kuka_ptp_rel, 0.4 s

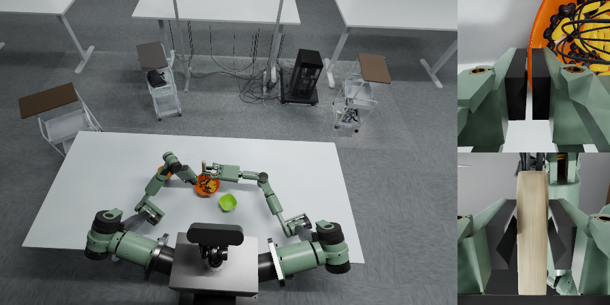R joints 129 -96 -95 -58 95 63 94, 482 110 189, 9 100 -4, -100 9 1, 21. L joints 47 96 -74 -93 -31 114 -51, 464 183 61, 6 -29 -96, 0 -96 29, 3. Camera -187 -33 1391, 55 1 -83, 5 -100 2

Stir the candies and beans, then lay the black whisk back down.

R: PTP_REL {A1 -2.23, A2 2.72, A3 0.71, A4 -3.89, A5 0.87, A6 2.03, A7 1.82}
R: GRIP(0.0)
L: GRIP(0.0)
